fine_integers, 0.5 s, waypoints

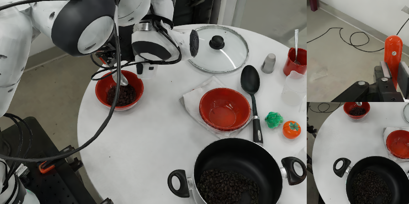R 449 271 205, -40 78 -48, 87 48 6, 15. Camera 68 -480 1072, 36 46 -81, 79 -62 0
44872,27095,20476,-10564,-18665,-7019,1521

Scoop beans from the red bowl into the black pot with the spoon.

44445,27353,21236,-10828,-17883,-6695,0
